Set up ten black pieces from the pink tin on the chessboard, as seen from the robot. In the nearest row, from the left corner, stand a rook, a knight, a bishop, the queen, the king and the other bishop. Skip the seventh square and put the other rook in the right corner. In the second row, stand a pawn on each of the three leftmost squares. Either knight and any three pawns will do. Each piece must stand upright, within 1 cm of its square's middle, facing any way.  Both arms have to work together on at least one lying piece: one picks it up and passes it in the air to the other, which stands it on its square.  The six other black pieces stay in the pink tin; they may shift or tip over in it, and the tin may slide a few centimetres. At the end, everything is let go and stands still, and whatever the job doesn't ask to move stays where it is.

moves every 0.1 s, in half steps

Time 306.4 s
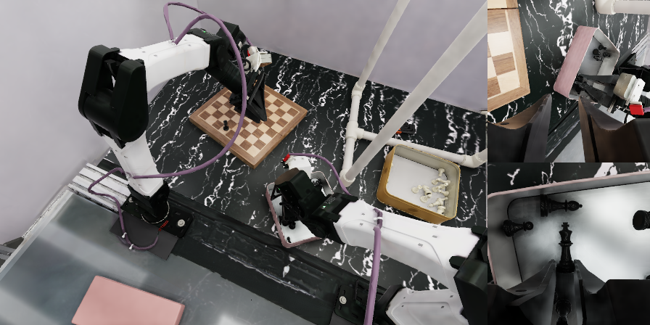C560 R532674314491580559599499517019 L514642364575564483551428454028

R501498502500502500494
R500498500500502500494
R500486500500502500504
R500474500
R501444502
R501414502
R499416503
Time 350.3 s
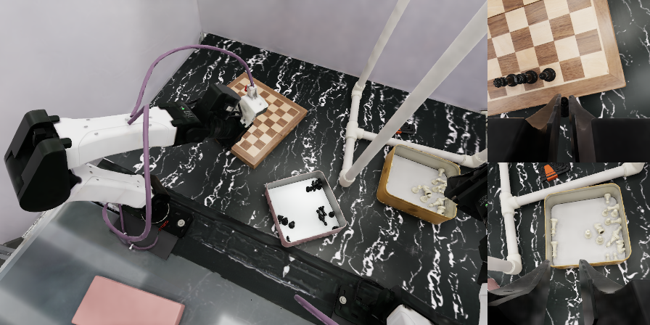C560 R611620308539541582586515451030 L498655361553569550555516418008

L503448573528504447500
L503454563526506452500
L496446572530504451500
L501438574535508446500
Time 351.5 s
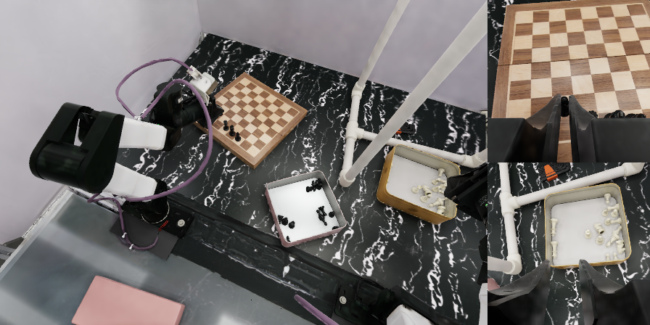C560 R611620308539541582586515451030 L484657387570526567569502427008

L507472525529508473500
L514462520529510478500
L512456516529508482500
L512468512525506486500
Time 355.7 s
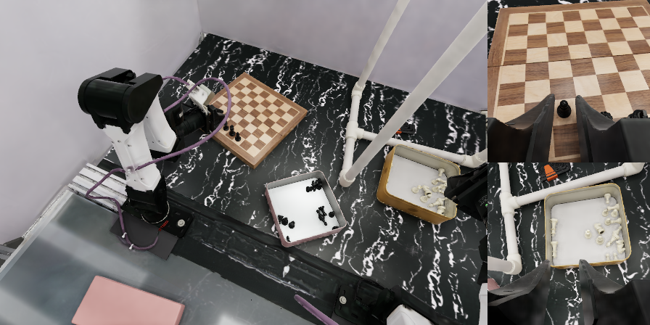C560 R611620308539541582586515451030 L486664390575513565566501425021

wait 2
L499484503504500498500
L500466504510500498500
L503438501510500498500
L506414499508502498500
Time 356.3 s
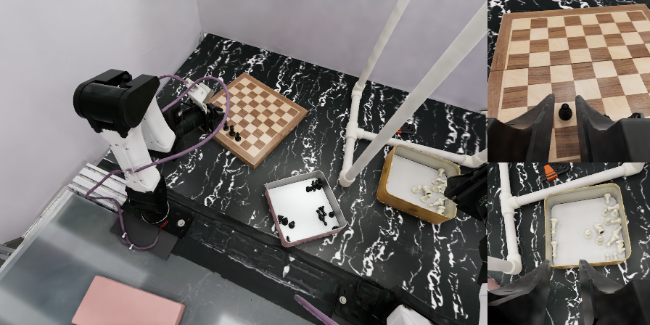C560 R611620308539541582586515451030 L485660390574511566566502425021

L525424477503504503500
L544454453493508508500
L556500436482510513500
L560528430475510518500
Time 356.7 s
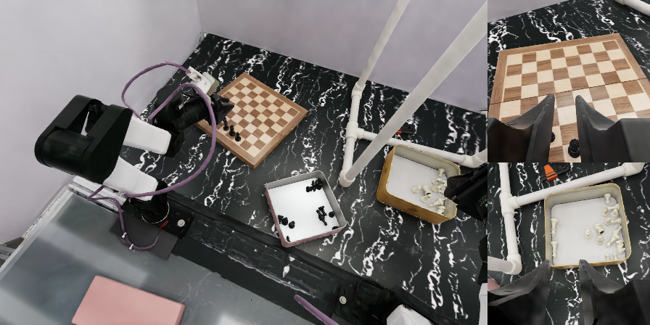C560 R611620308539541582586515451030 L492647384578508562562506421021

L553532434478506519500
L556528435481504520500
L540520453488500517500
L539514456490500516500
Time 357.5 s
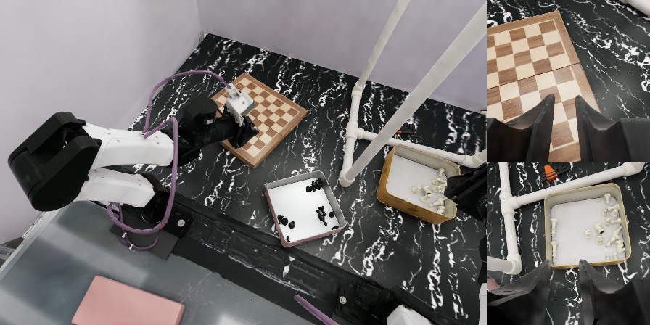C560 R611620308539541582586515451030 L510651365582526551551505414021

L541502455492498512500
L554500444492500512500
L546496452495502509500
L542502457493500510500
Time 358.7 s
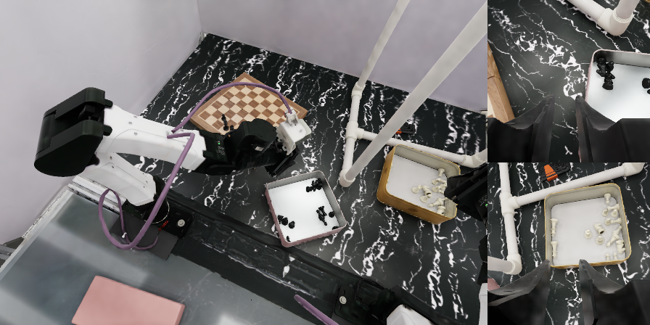C560 R611620308539541582586515451030 L535650339582543537539505408021

L544502449492500512500
L557500438492502512500
L547500445493504510500
L542506448494502511500
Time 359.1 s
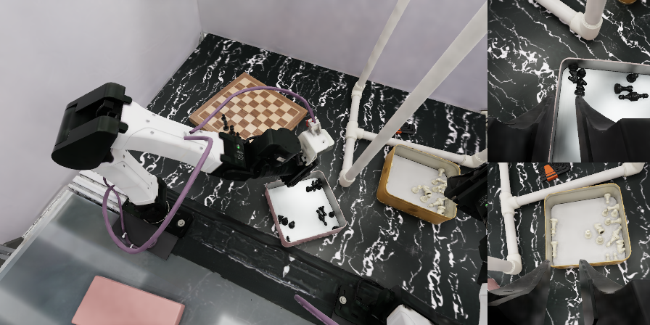C560 R611620308539541582586515451030 L543650330581548532535503406021

L542506448492502512500
L556502436493504514500
L546502441494506511500
L542506443494504511500
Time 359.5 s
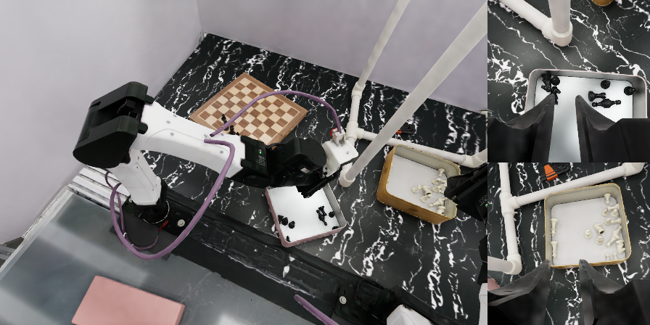C560 R611620308539541582586515451030 L552649322580553528531502405021

L540508444493504514500
L548506438493504514500
L542506443494506511500
L523524459496502511500
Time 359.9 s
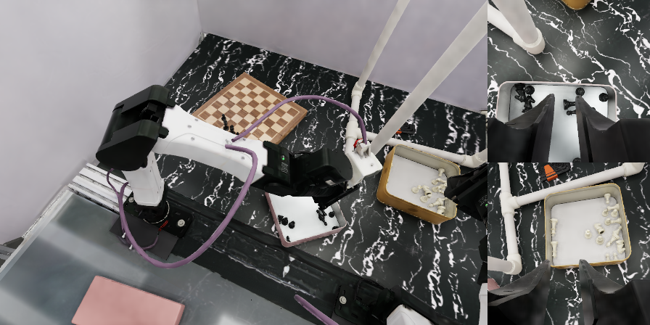C560 R611620308539541582586515451030 L560649314578558523528500404021

L509538476498500510500
L506544480499500507500
L509538481
L509528481
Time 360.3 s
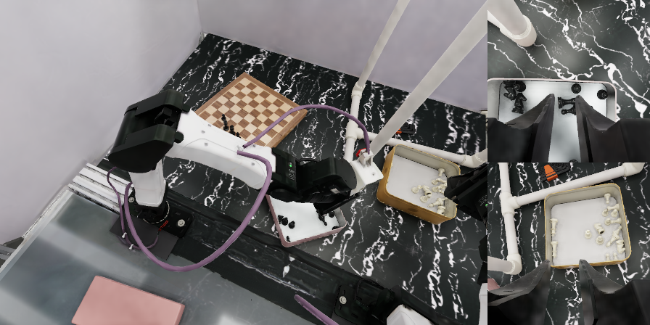C560 R611620308539541582586515451030 L561656312575562522528501404021

L511520482
L512516483498500496500
L511518486
L509520485
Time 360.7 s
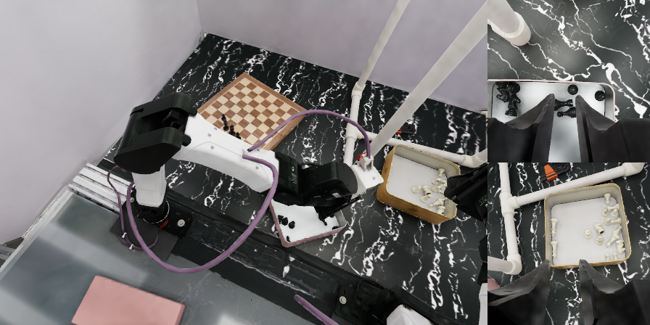C560 R611620308539541582586515451030 L561658311575563522527501404021

L510518484
L509514485
L505510487
L503506488
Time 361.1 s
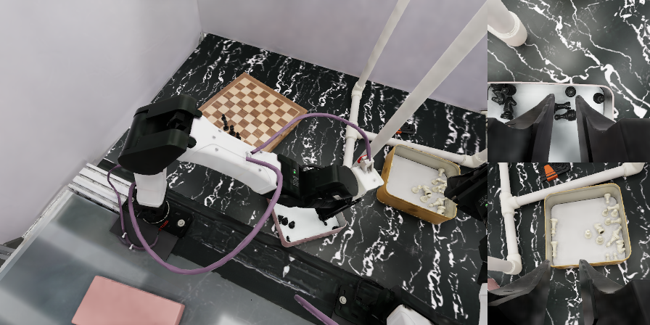C560 R611620308539541582586515451030 L562659311575563522527500404021

L502506490
L502506490
L501506488
L500508491
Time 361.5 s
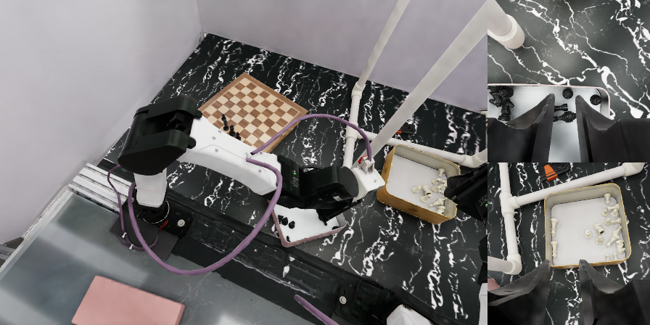C560 R611620308539541582586515451030 L563659310576561521527500404021

L497510495
L496510502
L497506503
hold
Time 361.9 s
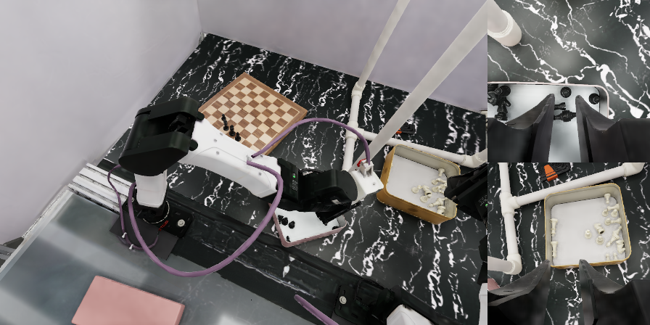C560 R611620308539541582586515451030 L563660309576561522527500404021

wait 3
L498506501
L500514500
L500528500
L500536500
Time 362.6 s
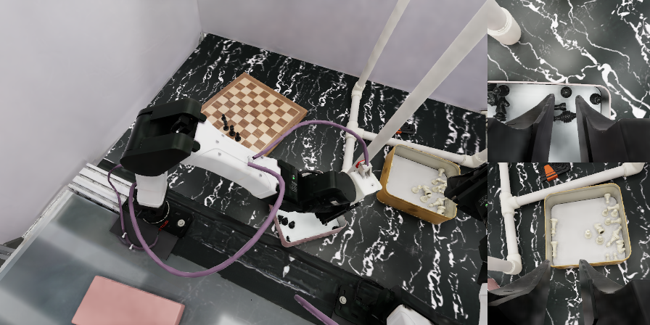C560 R611620308539541582586515451030 L562663309576562522527500404021

L500530500
L506522499
L513514500
L514514502
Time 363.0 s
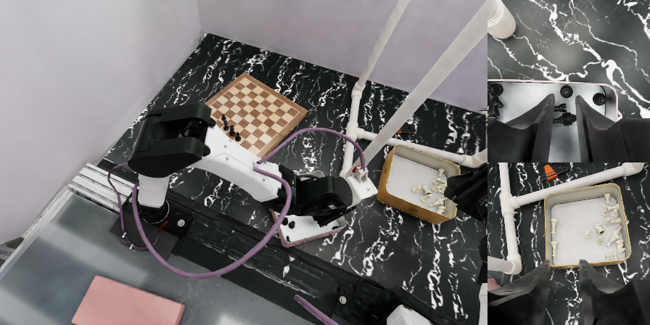C560 R611620308539541582586515451030 L563667309575562522527500404021

L510512502
L510510502
L509508500
L510512502
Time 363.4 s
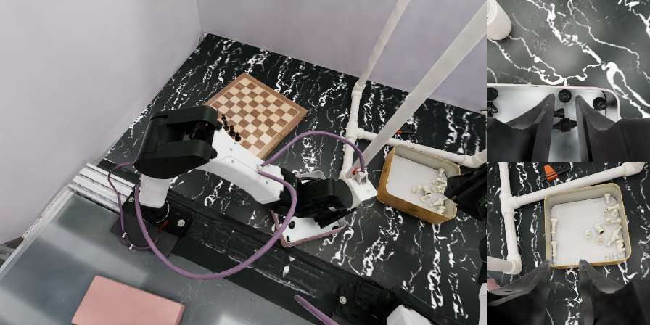C560 R611620308539541582586515451030 L564670309576562522527500404021

L510514502
L507510501
L507504501
L505500502
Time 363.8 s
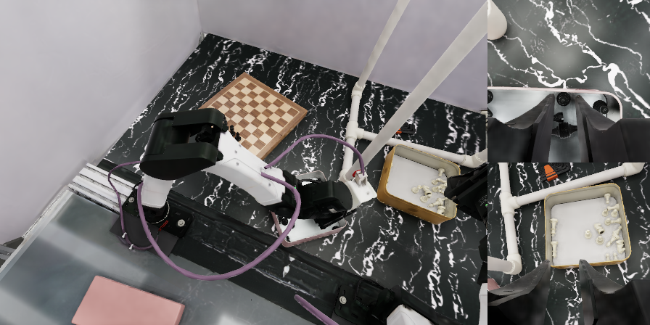C560 R611620308539541582586515451030 L564672309576562522528500404021

L505498502
hold
hold
hold
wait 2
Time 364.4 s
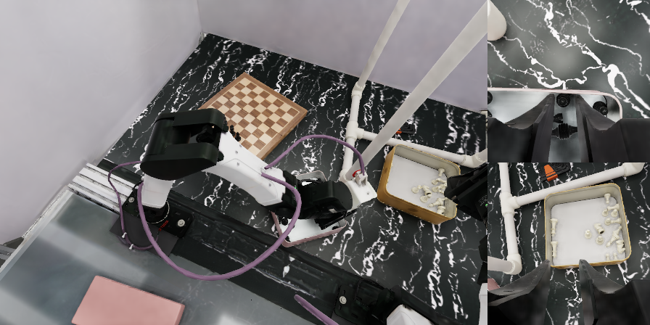C560 R611620308539541582586515451030 L564672309576562522528500404021

L503498501500502500485
L503498501500502500485
L503498501500502500490
L503496501
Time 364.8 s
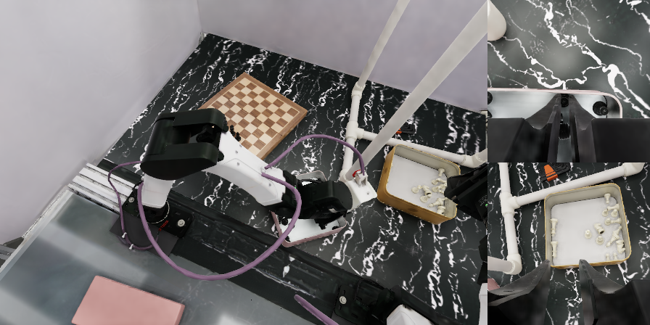C560 R611620308539541582586515451030 L564672309576562521527500404008

L503496501
L500496500
L497484499
L495472498
L487440495
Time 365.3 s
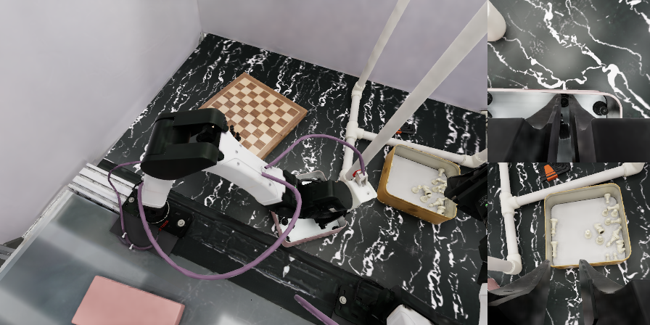C560 R611620308539541582586515451030 L564672309576562521527500404008

L479410492
L465378496
L461354501500498496500
L446382521501492497500
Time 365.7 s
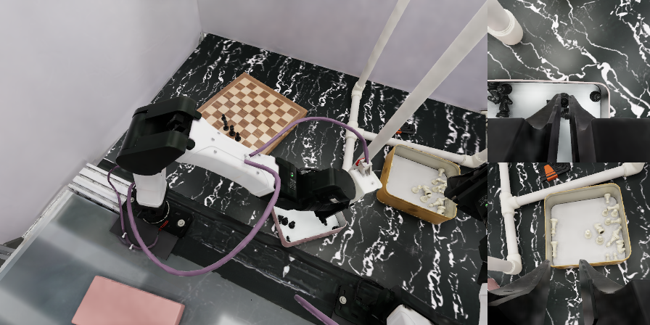C560 R611620308539541582586515451030 L561657310577561521527500404008

L431424541501488502500
L419466558501484506500
L410496572502480510500
L407508571502480510500
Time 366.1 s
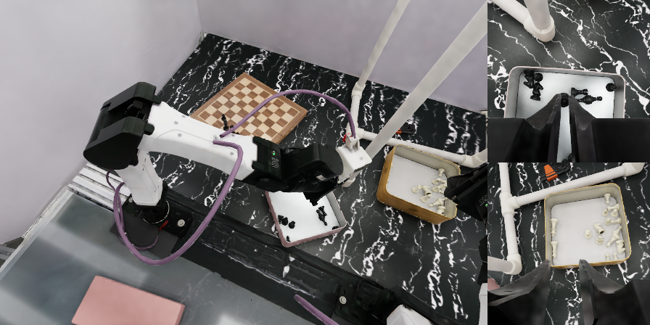C560 R611620308539541582586515451030 L554649317577559525532499405008

L413506569501480506500
L434500548502486504500
L437498549502486504500
L435498550502488504500
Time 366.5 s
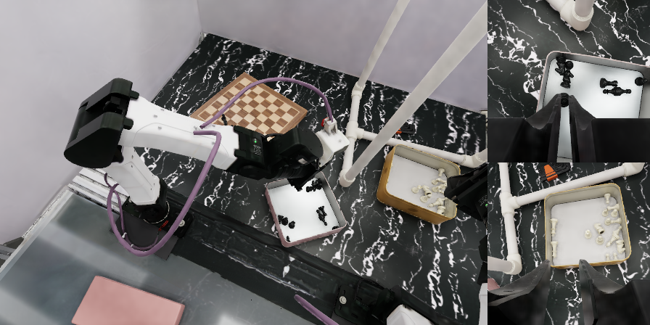C560 R611620308539541582586515451030 L544649327573560533541500409008

L423504562502486504500
L436504547502488504500
L438502542502490504500
L438504542502492504500
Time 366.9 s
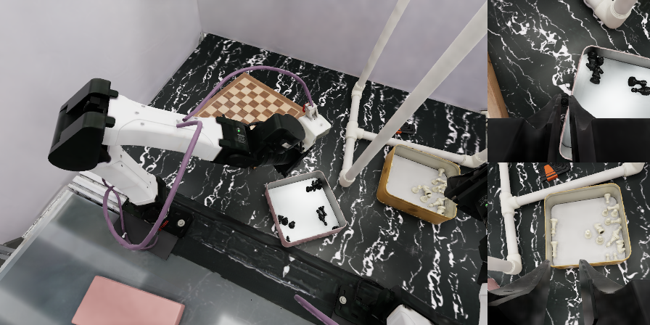C560 R611620308539541582586515451030 L536648337571559539548500412008

L424508555500488504500
L437504545500490504500
L441502538499492503500
L440506537500492504500
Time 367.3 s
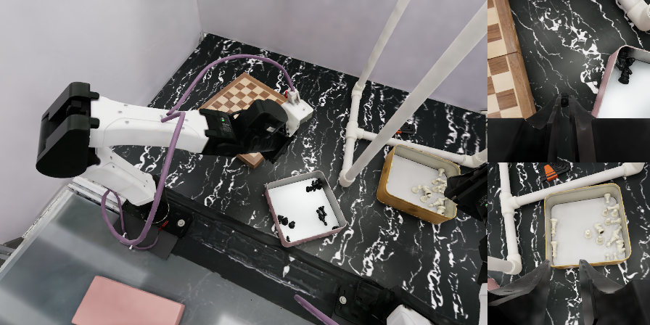C560 R611620308539541582586515451030 L528647346568558545555501416008

L426514550498490505500
L438510538500492504500
L442508536500494504500
L442510536500494504500
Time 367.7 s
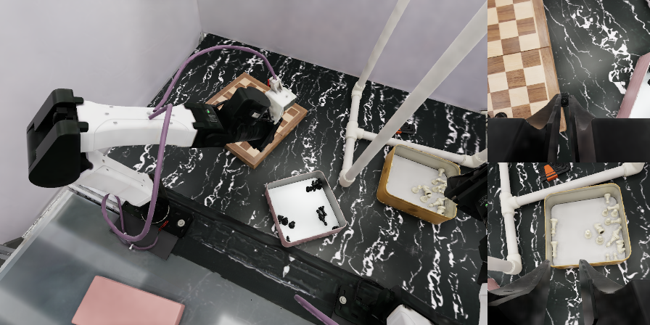C560 R611620308539541582586515451030 L520647355565558550560501420008

L430512548498490505500
L442512536497492503500
L445510530497494503500
L446512531497496503500
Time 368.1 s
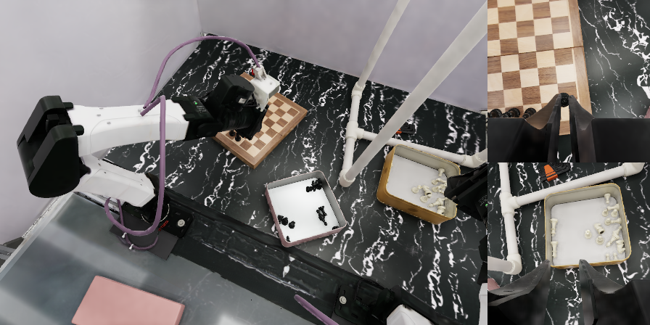C560 R611620308539541582586515451030 L511647364561558555566502425008

L434514544497492503500
L446512531497494503500
L449512528497496503500
L452510529496496502500
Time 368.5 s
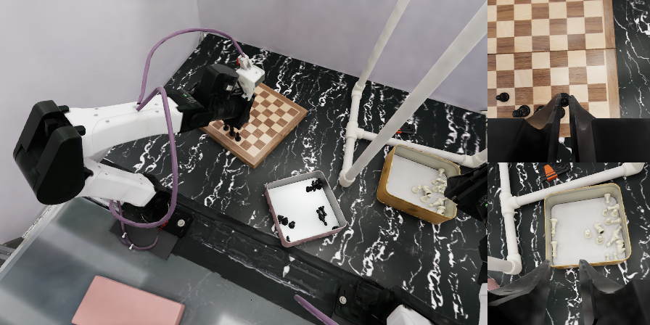C560 R611620308539541582586515451030 L503647373556558559572502430008

L439510544498492501500
L451508532498494501500
L456508529498496501500
L458508533498498501500
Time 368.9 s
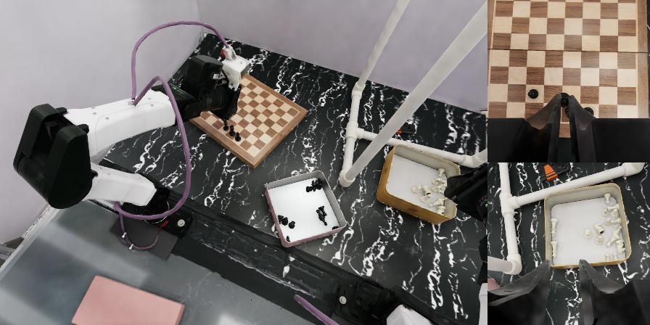C560 R611620308539541582586515451030 L494647381552558563576502435008

L448508549498492501500
L460506538
L468504541501496497500
L472500548505498496500
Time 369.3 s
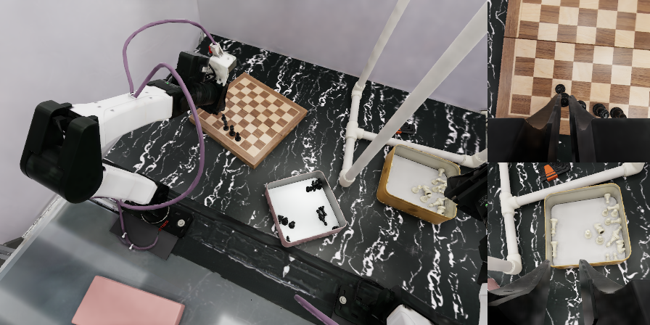C560 R611620308539541582586515451030 L484651387546561564581502441008

L463502559506494495500
L474498549506496495500
L495504531508502494500
L508510518508504494500
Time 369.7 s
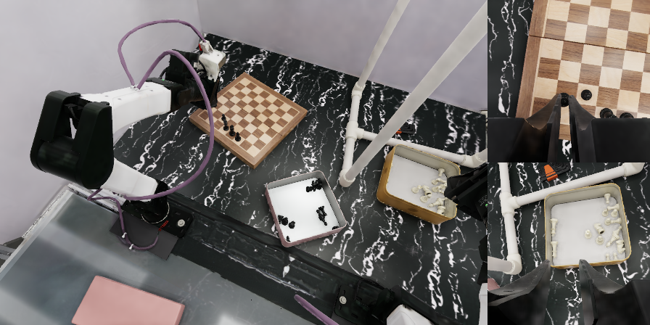C560 R611620308539541582586515451030 L479654394543561567583502445008

L512518512508504494500
L506530504505504496500
L504534498
L502528499
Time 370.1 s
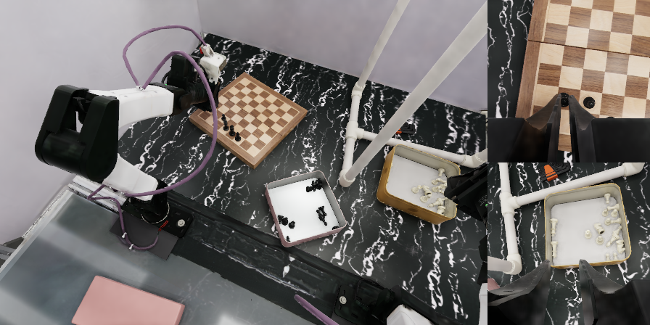C560 R611620308539541582586515451030 L479658396544559568583502444008

L504522498
L504522498
L505522496
L503524497
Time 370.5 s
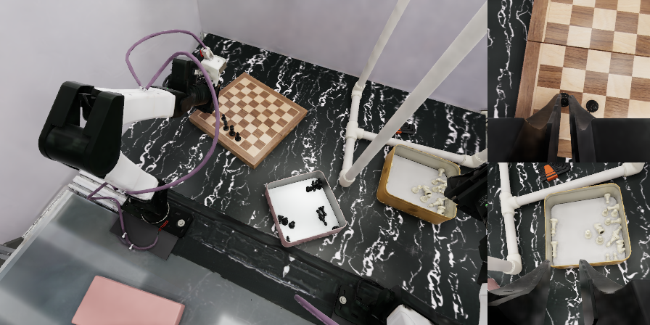C560 R611620308539541582586515451030 L479660397544558568583502444008

L504518494
L503514492
L503508492
L505508491
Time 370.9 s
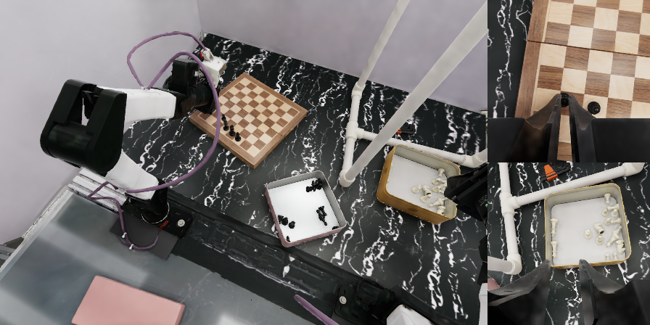C560 R611620308539541582586515451030 L479661397545558568583502444008

L504508489
L504510489
L502508490
L504504494
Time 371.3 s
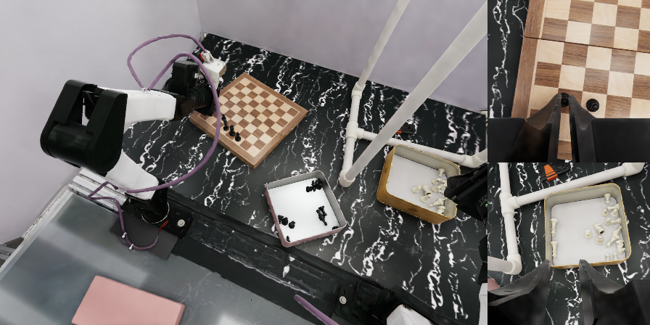C560 R611620308539541582586515451030 L479662396545558568582502443008

hold
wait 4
L501504497498498501500
L501508497
L500518496495498503500
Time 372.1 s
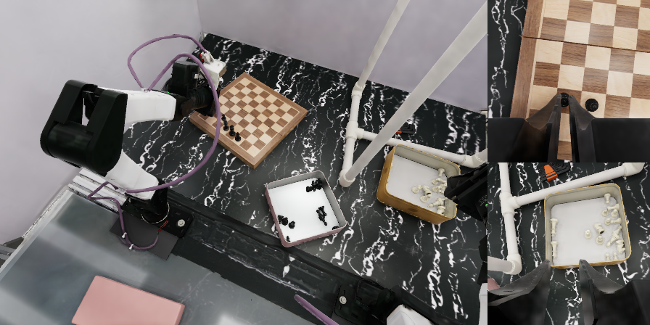C560 R611620308539541582586515451030 L479663396546558567582501443008

L500524496493498503500
L500524496491498504500
L500522496493498503500
L501514497495498503511
